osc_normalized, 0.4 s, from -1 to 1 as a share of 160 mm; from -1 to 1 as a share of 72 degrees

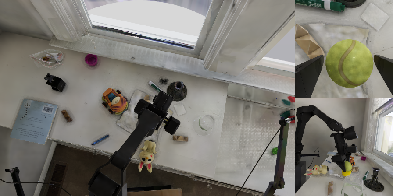R 347 -241 62, 28 -18 -94, -57 -82 -1, 77. Camera 118 -185 1072, 29 -1 -96, -6 -100 -1

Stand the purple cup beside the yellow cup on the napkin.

[-0.011, 0.008, 0.078, 0.000, 0.000, 0.000, -0.83]
